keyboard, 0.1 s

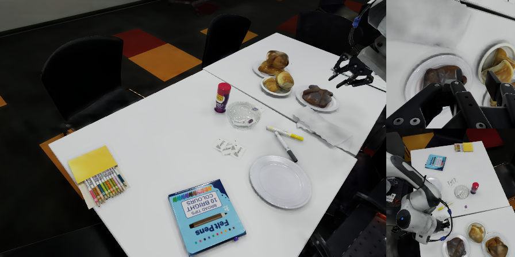R 553 444 717, -30 90 31, -76 -42 49, 36. Camera 618, 5 71 70, 100 -7 0

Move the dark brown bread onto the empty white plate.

> d12 r1 w3 e3 j1 x5
